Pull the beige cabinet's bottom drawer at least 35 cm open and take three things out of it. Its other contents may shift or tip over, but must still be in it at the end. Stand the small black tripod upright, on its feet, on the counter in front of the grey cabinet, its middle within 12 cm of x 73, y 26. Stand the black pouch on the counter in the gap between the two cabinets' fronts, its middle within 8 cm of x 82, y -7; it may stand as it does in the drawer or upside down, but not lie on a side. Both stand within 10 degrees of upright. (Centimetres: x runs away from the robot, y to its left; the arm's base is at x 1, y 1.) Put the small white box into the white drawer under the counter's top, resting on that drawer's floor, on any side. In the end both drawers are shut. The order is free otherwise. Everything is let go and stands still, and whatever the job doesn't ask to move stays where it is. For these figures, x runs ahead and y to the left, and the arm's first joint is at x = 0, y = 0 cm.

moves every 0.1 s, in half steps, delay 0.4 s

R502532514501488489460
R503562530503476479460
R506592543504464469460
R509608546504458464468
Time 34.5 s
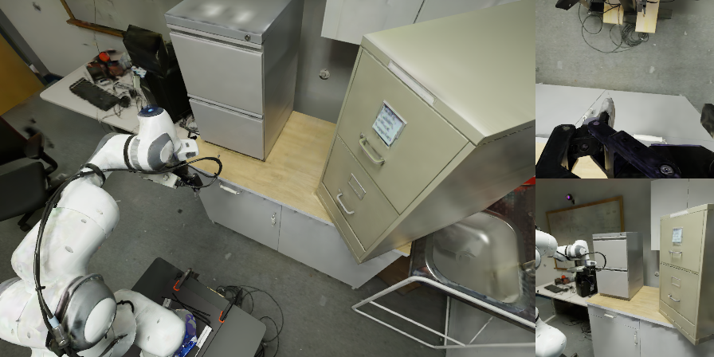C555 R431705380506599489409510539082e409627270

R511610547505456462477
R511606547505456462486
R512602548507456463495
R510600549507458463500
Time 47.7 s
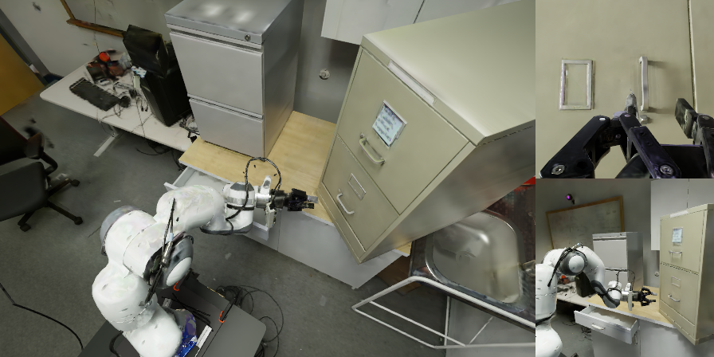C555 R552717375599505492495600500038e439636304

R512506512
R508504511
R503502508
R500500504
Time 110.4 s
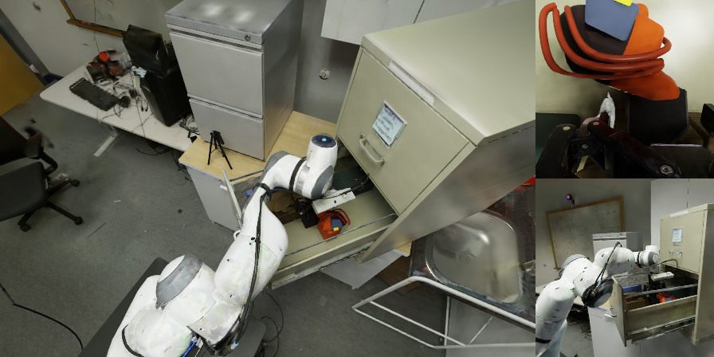C555 R548719363504599488408499461082e472649278

R501510516505504498460e515514492
R501508516505504498460e515514492
R500506518506504501460
R497504521508504502460
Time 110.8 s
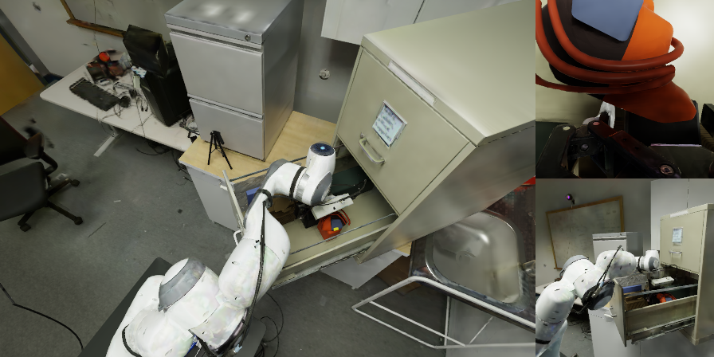C555 R548725363504599488408499460082e473650276

R497504521508506502460
R496508518507504503460
R498508514505504503460
R498508514504502502460
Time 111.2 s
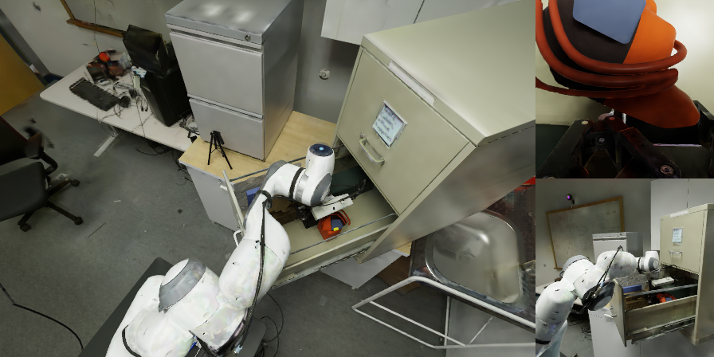C555 R549725362506599487409500460058e473650276

R497508512
R497506510
R497506510
R498506508
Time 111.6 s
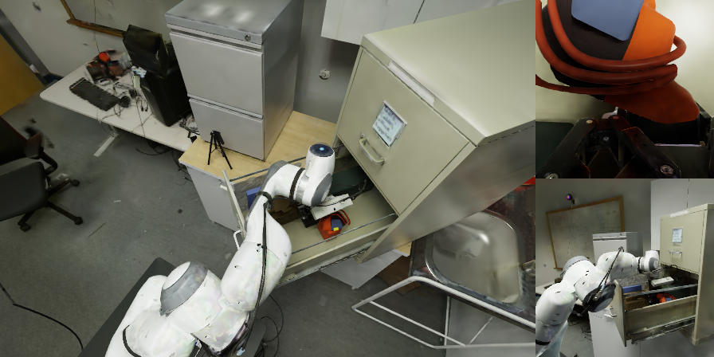C555 R549725363505599489408501461056e474651275

R490474506
R484440506
R473404500
R462374491
R446350479497502501490
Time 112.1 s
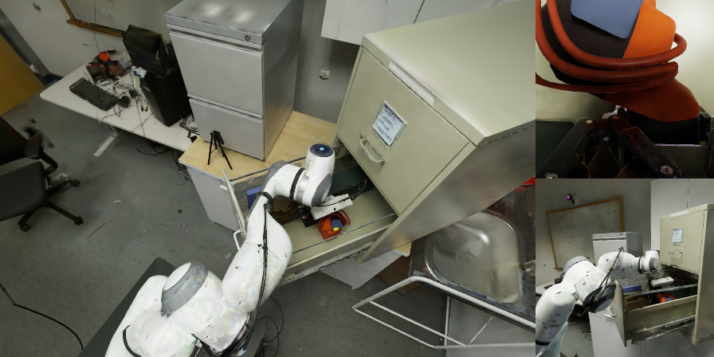C555 R549725364505599490408501462056e474651274

R431338467496502498490
R422336460
R417338456493500497490e408432489
R417344451493500497490e410438494
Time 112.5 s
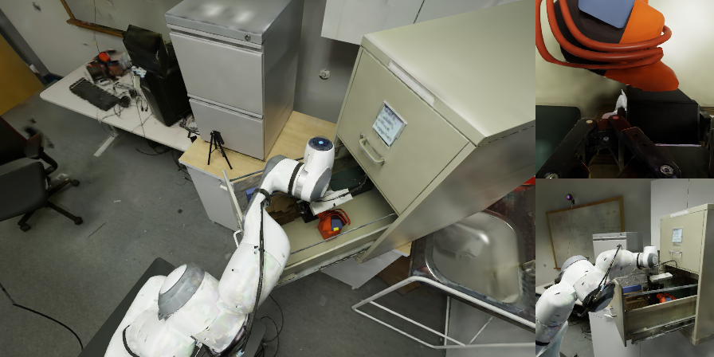C555 R547716366505600493408502462056e472649274

R417348451492498498490
R416352453492500498490
R415354455492498498490
R407360458494498499490
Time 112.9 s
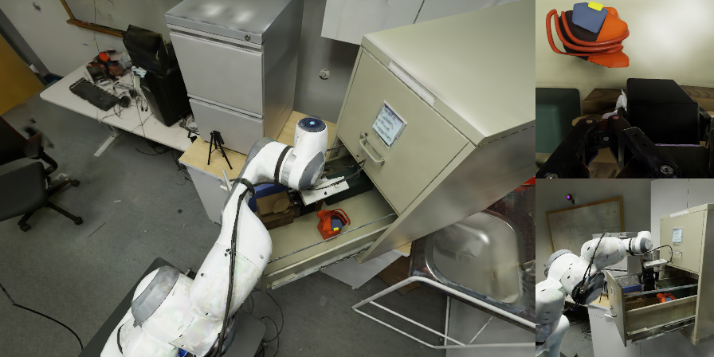C555 R538693363508600495407505464056e464642271

R399366461494498499490
R387378463496498498490
R378388468
R364408470498500499490
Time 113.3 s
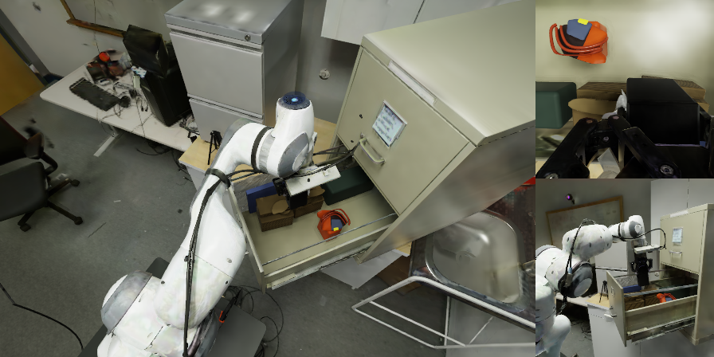C555 R527672358510599495407508465056e455637268

R355424475500500500490
R347450477
R342472478501498503490
R341500479502496501490
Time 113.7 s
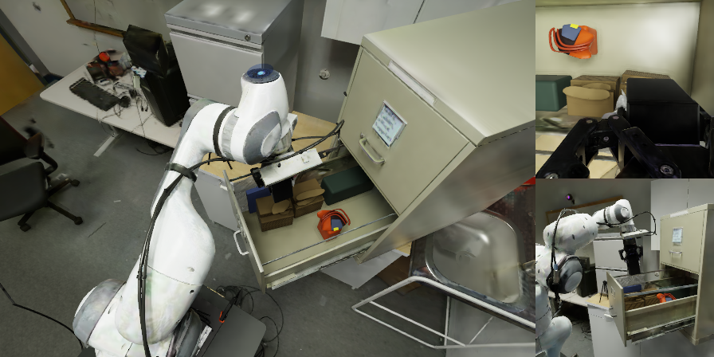C555 R513653354514599497407512465056e447633265

R339518480502496501490
R343548480502496501490e493520421
R349570481501498503490e494524420
R377594483501498503490
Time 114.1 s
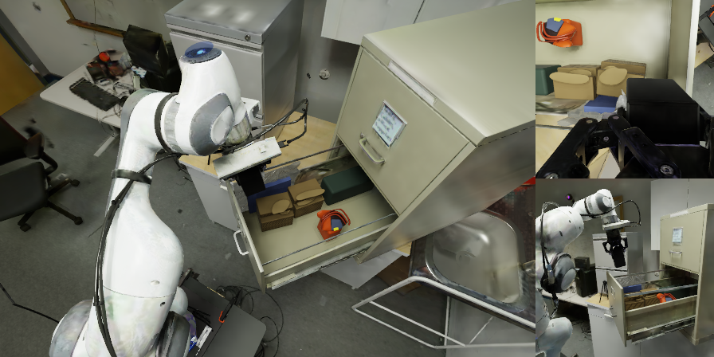C555 R491642352517599500407516467056e443633258

R404608492
R434602495502496505490
R451588496501496507490
R467562495500496509490
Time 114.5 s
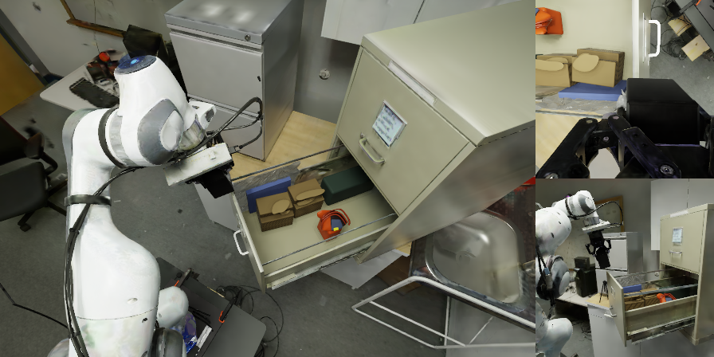C555 R471643351520598503408520467056e442635250

R478540494498496508490
R485524495497496507490
R486518498497496507490
R487514500495496506490
